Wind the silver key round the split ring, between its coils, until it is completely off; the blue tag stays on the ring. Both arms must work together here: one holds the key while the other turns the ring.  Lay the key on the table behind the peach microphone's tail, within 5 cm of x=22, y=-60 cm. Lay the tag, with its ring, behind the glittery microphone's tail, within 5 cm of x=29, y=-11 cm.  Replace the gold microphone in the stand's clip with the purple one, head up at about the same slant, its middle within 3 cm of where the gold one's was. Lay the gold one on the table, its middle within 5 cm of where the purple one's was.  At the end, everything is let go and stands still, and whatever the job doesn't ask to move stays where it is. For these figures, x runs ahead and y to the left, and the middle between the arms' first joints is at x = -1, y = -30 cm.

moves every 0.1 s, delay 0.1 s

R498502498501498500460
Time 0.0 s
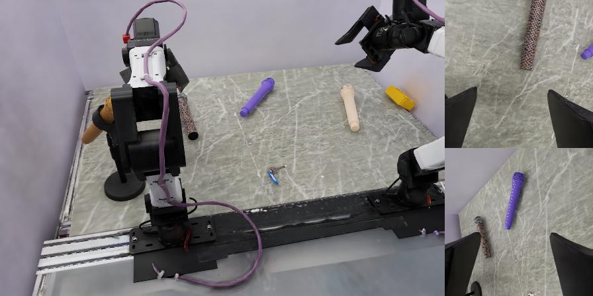C541 R589606478472544585573567490088 L458621449489570571586471542088

R496504496502495499460
R490509491505489498460
R485508487509482497484
R481506484514477497489
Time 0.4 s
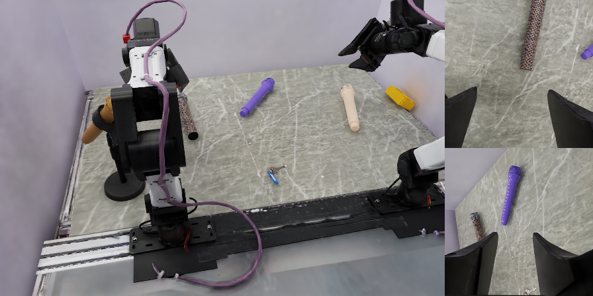C541 R588611476469547583575566491040 L458621449489570571586471542088

R478503483517474497500
R476502483519472497500
R474501483519471497500
R474501483520471497500
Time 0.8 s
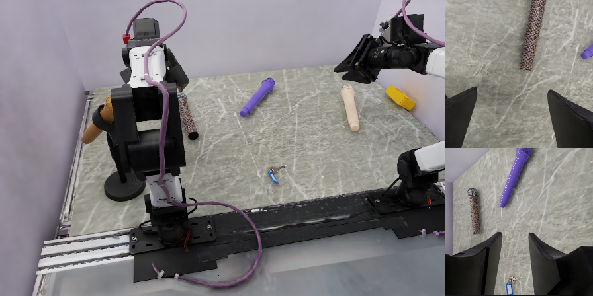C541 R583618470452542577576564512034 L458621449489570571586471542088

R474501483520471497500
R474502482520470497500
R474501481520470497500
R474502480521470497500
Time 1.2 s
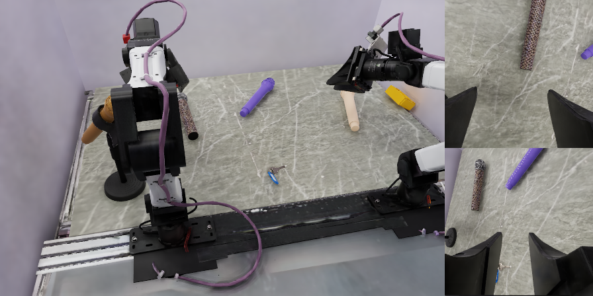C541 R577623465435536567571560537034 L458621449489570571586471542088

R474505480520470497500
R473508478519469497500
R472510477518468497500
R473510476518468497500
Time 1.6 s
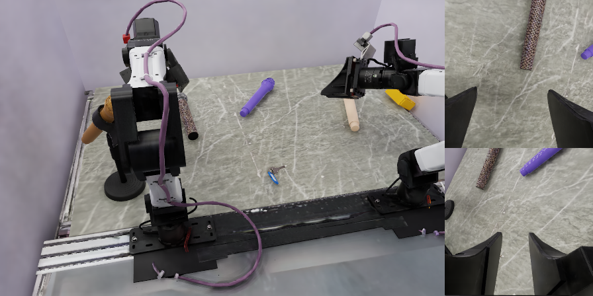C541 R572628460421531553561552560034 L458621449489570571586471542088

R473510476519468498500
R474511475519469498500
R474512475518469498500
R475512474518469498500
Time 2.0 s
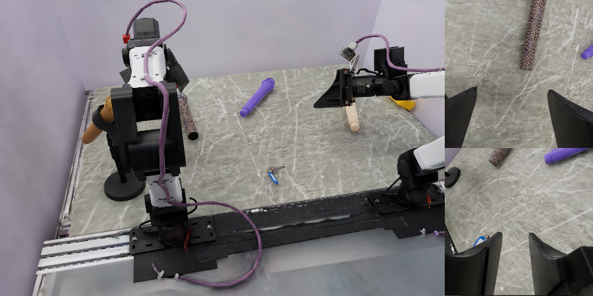C541 R566634454410529533543542580034 L458621449489570571586471542088

R476513475518469498500
R477513474517469499500
R477513475517469499500
R477511475517469499500
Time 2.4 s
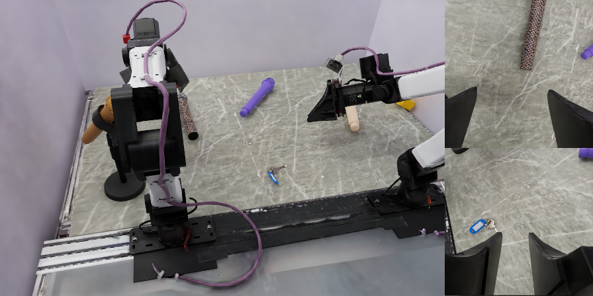C541 R559641448406531512522531592034 L458621449489570571586471542088

R476510476517469499500
R476507477517469500500
R477508477516469500500
R478510475514469500500
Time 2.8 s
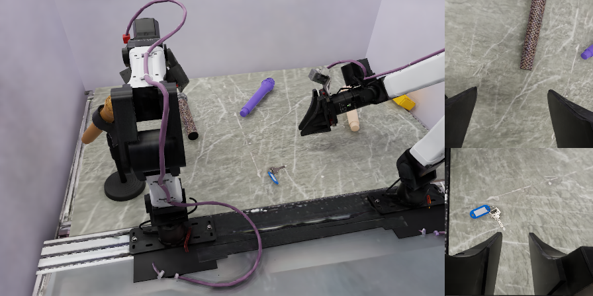C541 R553647442407535491497519598034 L458621449489570571586471542088

R479511474513469500500
R480512474512471500500
R483511476510473500500
R487507480508479501500
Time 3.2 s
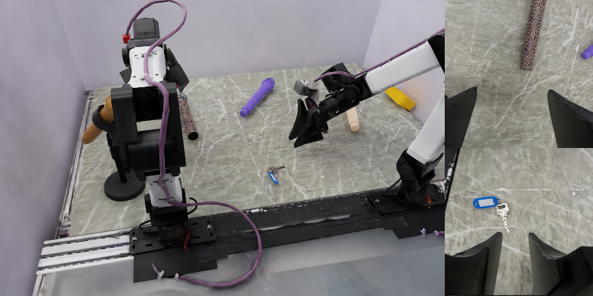C541 R547653436413541471472508596034 L458621449489570571586471542088

R491506486505484502500
R493505489504489503500
R493505492502491503500
R493503492501492503500
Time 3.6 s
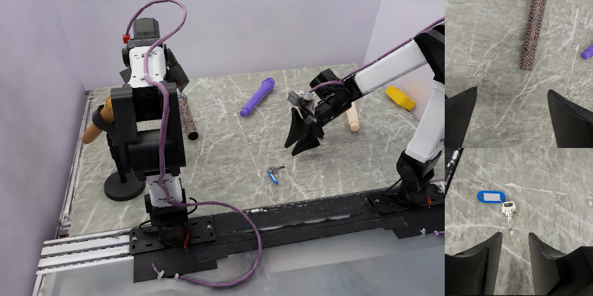C541 R546657433418544463460503592034 L458621449489570571586471542088

R493502493501493503500
R493498494501494503500
R493498495500495503500
R493500496500496503500
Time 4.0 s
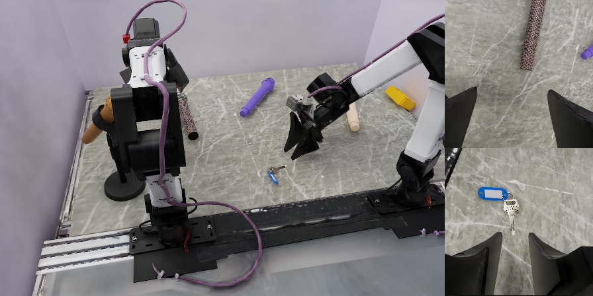C541 R545660432420545460457502590034 L458621449489570571586471542088

R493501497500496503500
R494499496500496503500
R494497496500496503500
R495496495500496503500
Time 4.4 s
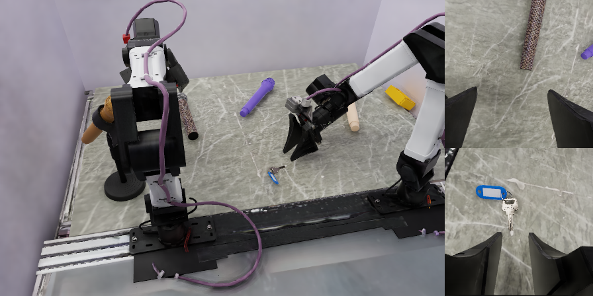C541 R545661433420545460456502590034 L458621449489570571586471542088

R495496495499496503500
R495496495499497503500
R495496495499497503500
R496494497499498503500
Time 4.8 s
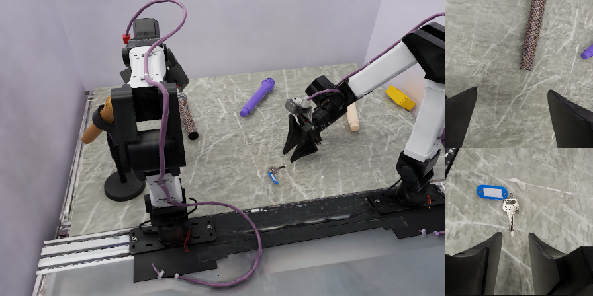C541 R545662432421545459455502589034 L458621449489570571586471542088

R497494498499498503500
R498496500
R498497501
R499498501
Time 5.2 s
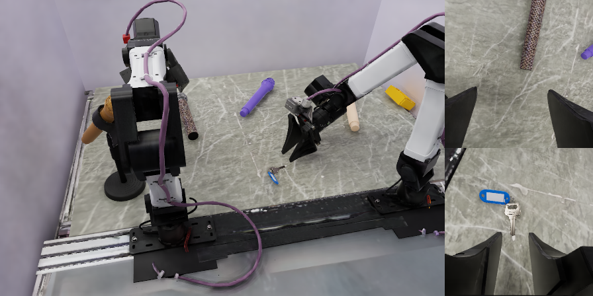C541 R544661431420543457453501588034 L458621449489570571586471542088

hold
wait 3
R499502497
R498504494
R495507489500502499500
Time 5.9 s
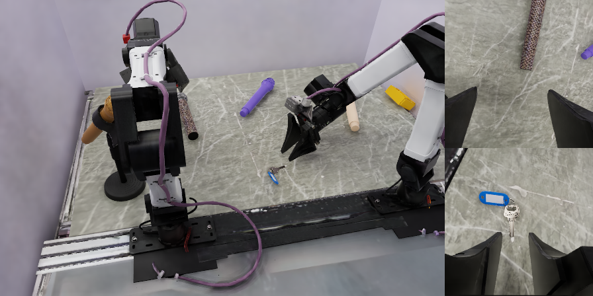C541 R543660431420542457453500588034 L458621449489570571586471542088

R494510485
R497511487499503498500
R499511495500504498500
R500511501501505498500
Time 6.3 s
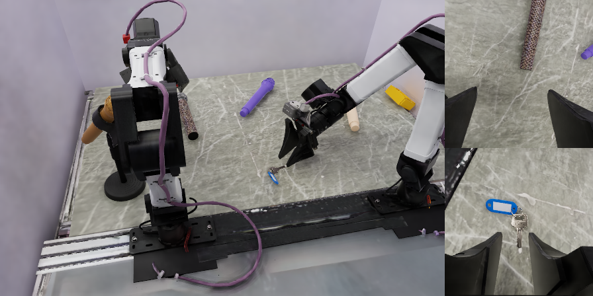C541 R541661427420540455451501587034 L458621449489570571586471542088

R502515501501504497500
R504519500500504496500
R504518499500504495500
R505519499500504495500
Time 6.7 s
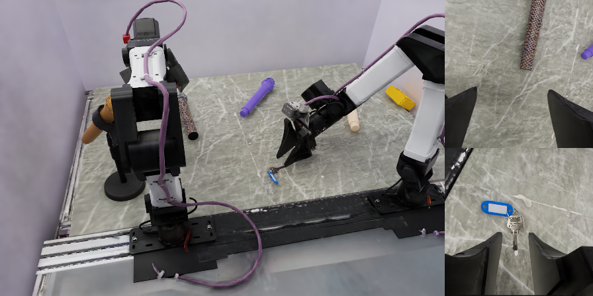C541 R540662428419539456452499588034 L458621449489570571586471542088

R505518499500503496500
R505517499500503496500
R506518498500503495500
R506516498501503496500
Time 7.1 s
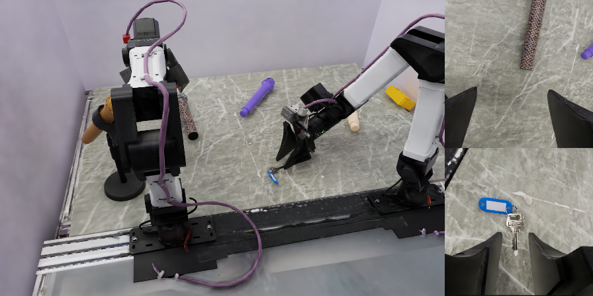C541 R540665428419539456452500588034 L458622449489570571586471542088

R506514499501503496500
R506513499500503496500
R505512499500503496500
R505511499500503496500
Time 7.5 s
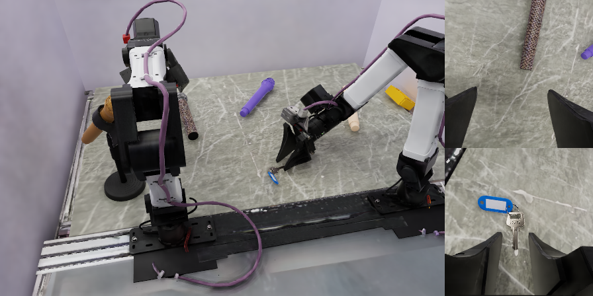C541 R540666427419539456452499588034 L458622449489570571586471542088

R505511499500503496500
R505509499500503496500
R503507499500502497500
R502504500500502497500
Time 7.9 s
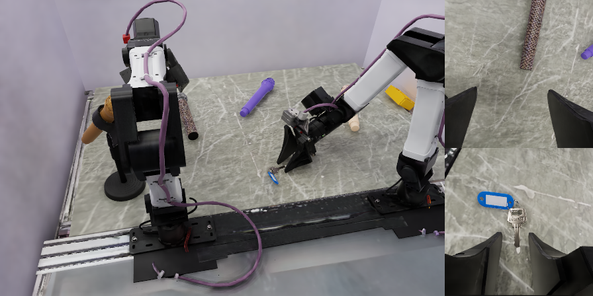C541 R541668427419541457453500588034 L458622449489570571586471542088

R503504499500502497500
R503504499500501497500
R503504499
R503504499
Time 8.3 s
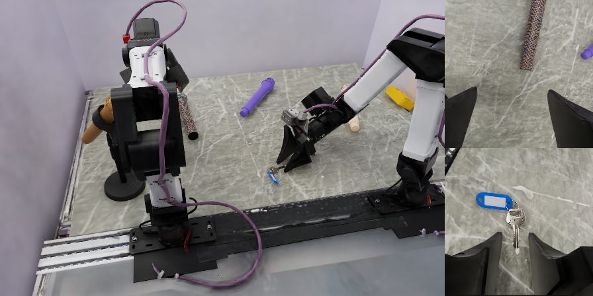C541 R540668427419541458454499589034 L458622449489570571586471542088

R503503499
R503503498
R503503499
R503503499
R503503499
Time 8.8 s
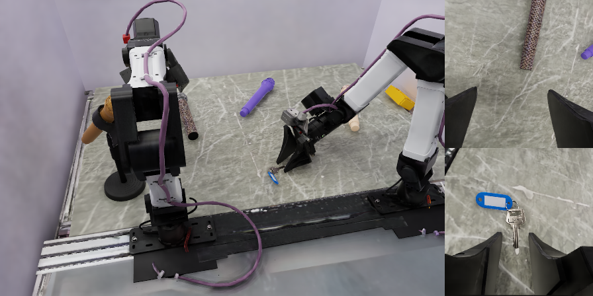C541 R540668427419541458454499589034 L458622449489570571586471542088

R503504499
R503506499
R502506499
R503506499
R503506499
R503506499
R503506499
R503506499
R503506499
R502506499
R502506499
R503506499
R502506499
R502506499
R502506499
R502507499499501499466 L500500500500500500460
R503508499499501499466 L500500500500500500460
R503508499499501498479 L500500500500500500461
R503508499499501498495 L500500500500500500487
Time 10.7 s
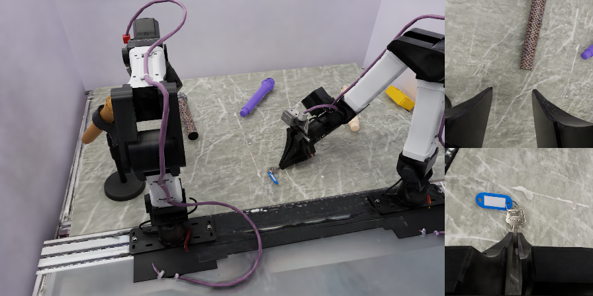C541 R540668427419541458454498589006 L458622449489570571586471542047

R503508499499501498495 L502500500501502501492
R503508500499501498495 L505500501503504502500
R503504500 L512500502506509505500
R503500499498501497495 L519499503510514508500
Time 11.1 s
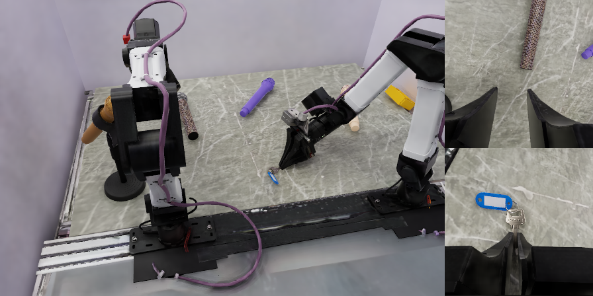C541 R540668427419541459454498589006 L459622449489570571586471542037

R503489501499501497495 L524495506515518511500
R503477503499501497495 L525492509518520512500
R501465512 L524490511518520512500
R496454521500499500495 L522489513517519512500
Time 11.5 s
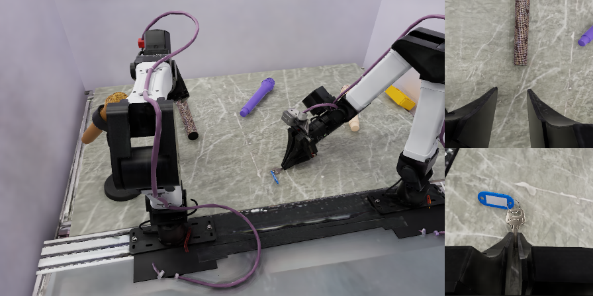C541 R542667427421545459455503590006 L466624448495563577593476526037

R490448527502498504495 L519489512516517510500
R488442532504497507495 L519489511515516509500
R489440531505497508495 L519489510515516509500
R490439531505496508495 L521489510515516509500
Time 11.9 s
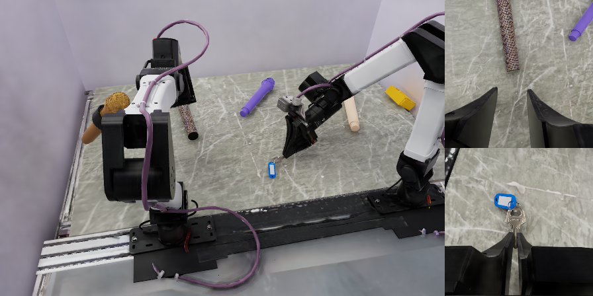C541 R542659433424551459457508590006 L472624449502555584598482509037

R490441531509496511495 L524490509517519510500
R491445529513496513495 L527490509518520511500
R493456524518496516495 L529488509520522512500
R492460522523496519495 L531486510521523512500
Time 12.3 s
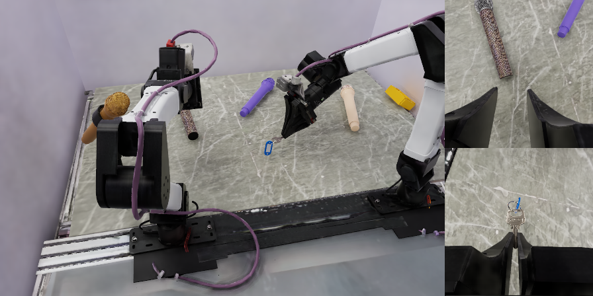C541 R542649440425553461456502590006 L478626450511547588599490492037

R490458523528496523495 L530485510521523512500
R489457524531496525495 L531485509521523512500
R487458526532496526495 L532485509522524513500
R486458528533496526495 L532485508522524513500
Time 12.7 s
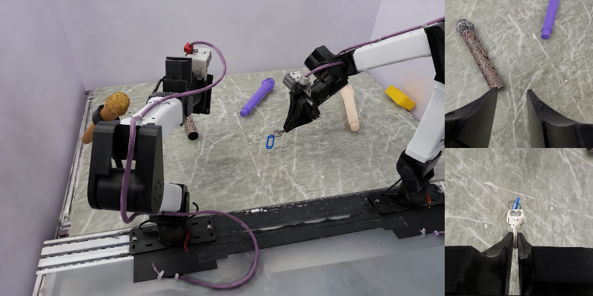C541 R543645443421553469454483587006 L486626451525537590596503472037

R486457528534496527495 L532486507522524513500
R486455528535496527495 L533487507521524512500
R486453528536495527495 L534489506521524512500
R486450528537495527495 L534489506521525512500
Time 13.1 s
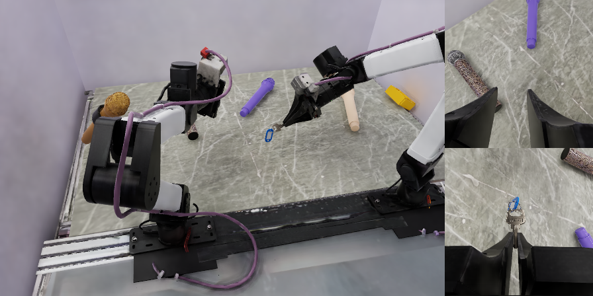C541 R543644447415549480457459580006 L494625452540527588587519454037

R486449528537495527495 L534489504521525512500
R487448527537495526495 L534488504521525512500
R488447526538495526495 L535488502522525512500
R489445525539495526495 L535489501522525512500
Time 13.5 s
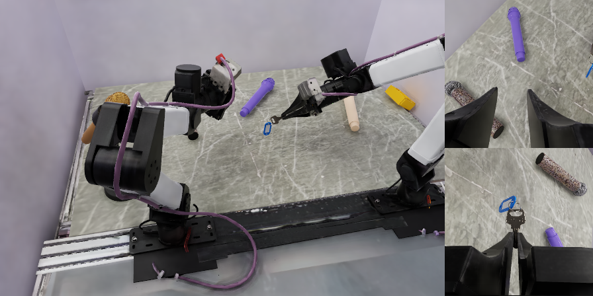C541 R542641452410542490463436567006 L503626453555521581573535441037

R490444523539495526495 L534491501522525512500
R490442523540494526495 L534492501521525511500
R491441522540494526495 L536492503522524508500
R492443520538494524495 L536490505522523505500
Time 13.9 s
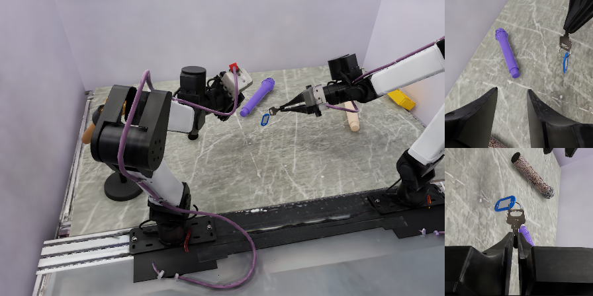C541 R541637457405531498472417549006 L511627454569517570555550433037

R493450514532493521495 L531486506520519503500
R493453509529493518495 L527483506519517501500
R494455506526492517495 L524478507519515499500
R495457503524492515495 L522477508518513498500
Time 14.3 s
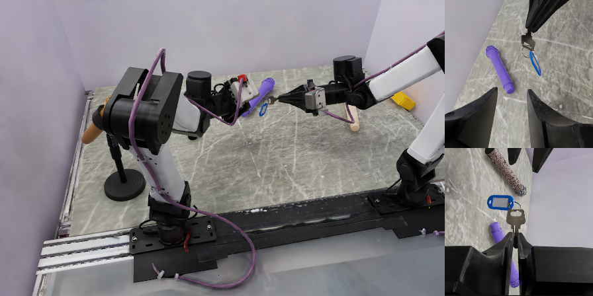C541 R540633462402521504481407531006 L518631455579514560542559431037

R497460502522492514495 L520479507516511498500
R497462500520492513495 L518479505514510498500
R498465499518493512495 L516479504513509498500
R498466499518493512495 L515481504512509498500
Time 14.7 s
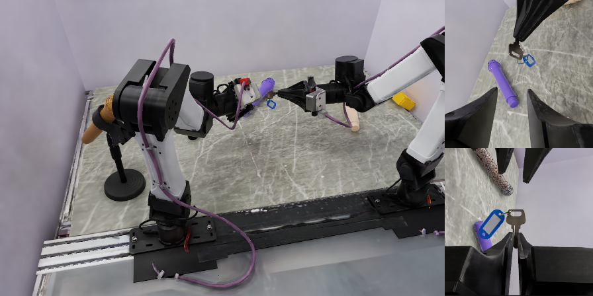C541 R540630463401515505486403521006 L522630456584509554537564433037

R498467499518493511495 L515484504511509498500
R498466499517493511495 L515486504510508499500
R499467498516493510495 L512486503509507499500
R499468497514493509495 L509485502508505499500
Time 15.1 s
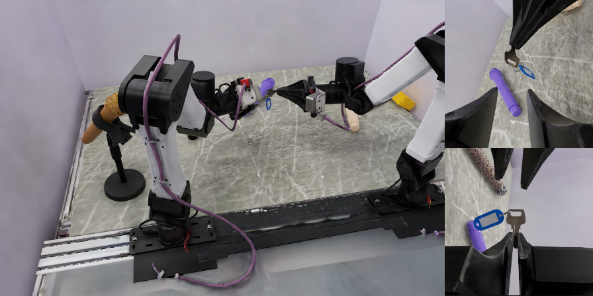C541 R540629464401512506489402515006 L524630457586506550534567434037

R499471496513493508495 L507485501507504499500
R499473495512493508495 L506487502506503499500
R499473495511493507495 L506488502506503499500
R499475495510494507495 L506488502506503499500
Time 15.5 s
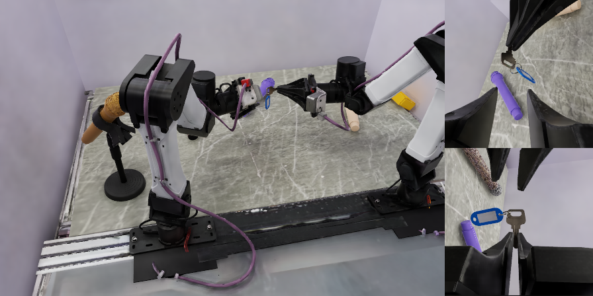C541 R540628465401509505491401512006 L525629457587504549533568435037

R499479496508494505495 L505490501505503499500
R498482497507496505495 L504494500503502500500
R498486499505497503495 L502498500
R498489500503499502495
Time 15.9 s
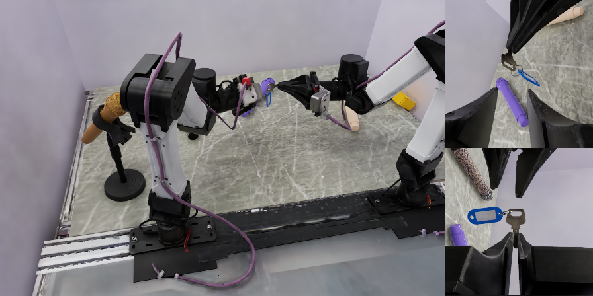C541 R540624463400505501495400506006 L526626458588501547532571438037

R499494502
R499496503 L499502500
R500498502 L499502500
L499502500
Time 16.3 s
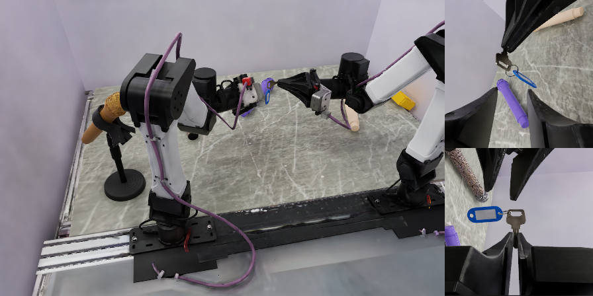C541 R539622463400504500496400503006 L527626458588501547532572438037

L499502500
L499502500
L499502500
L499502500
L500502501499497499500
L501501501500494498500
L504501503501487496500
L505501504502482494500
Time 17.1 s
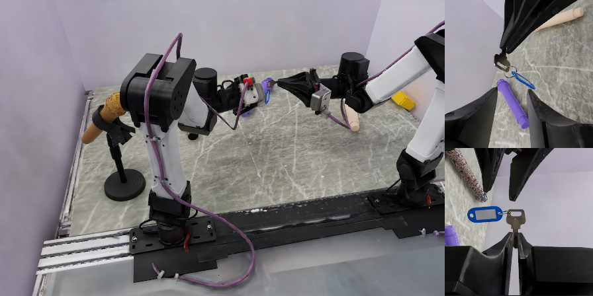C541 R539622463400504500496400503006 L528626458588501548533572439037

L503502505502477492500
L499501508502473491500
L496497511503473491500
L494494512504473490500
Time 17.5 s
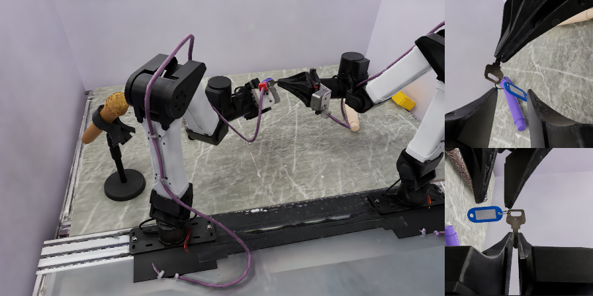C541 R539622463400504500496400504006 L533627457580497560544572446037

L489495511503479492500
L489495510503484493500
L490492509502489495500
L495492508502493495500
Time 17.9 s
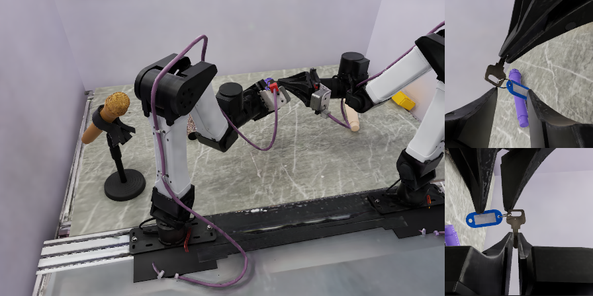C541 R539622464400504500496400504006 L534627460569493572554571455037

L499492507502496496500
L501492508502497496500
L501490506502497496500
L500490504502498496500
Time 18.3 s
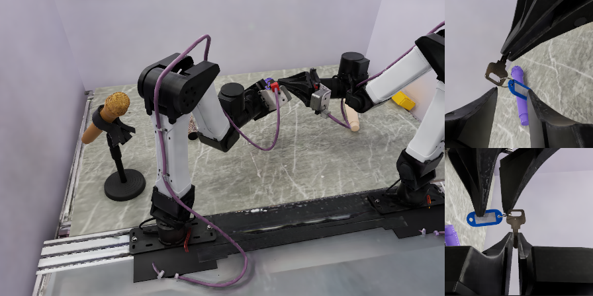C541 R539622464400504500496400504006 L534628462567493574556571457037

L499490502502498496500
L498491501502498496500
L498491501502498496500
L498491501502498496500
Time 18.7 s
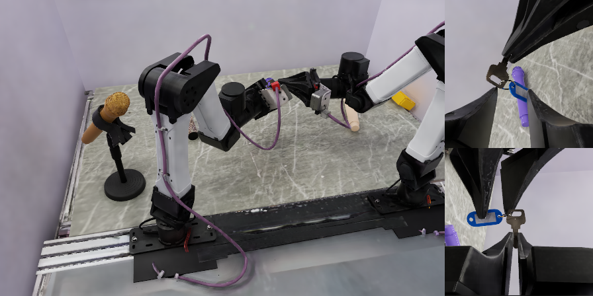C541 R539622464400504500496400504006 L534627463566492575556571457037

L499492501502498497500
L499493501502499497500
L500495501
L500497501
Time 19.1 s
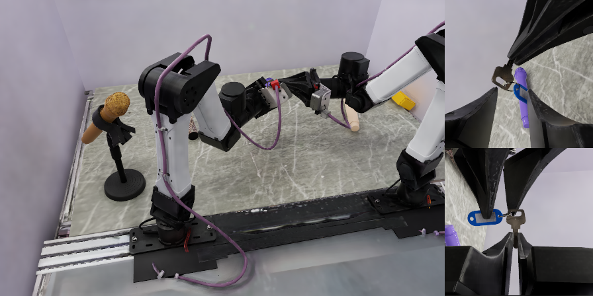C541 R539622464400504500496400504006 L533626463565490575559570459037

hold
hold
hold
hold
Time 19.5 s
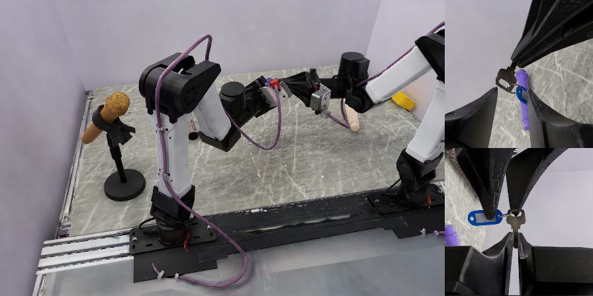C541 R539622464400504500496400504006 L533625463565488575560569460037

L502503499
L505504498
L505504498
L503502498487503486500
L501499500474505471500
L500498500463507458500
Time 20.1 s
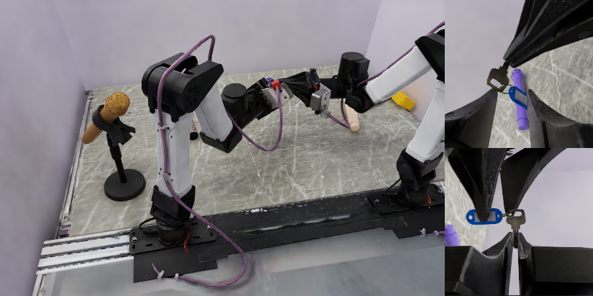C541 R539622464400504500496400504006 L535627462565489575562564455037

L499497500457509451500
L499496498454510447500
L501496495453512446500
L503496494465510460500
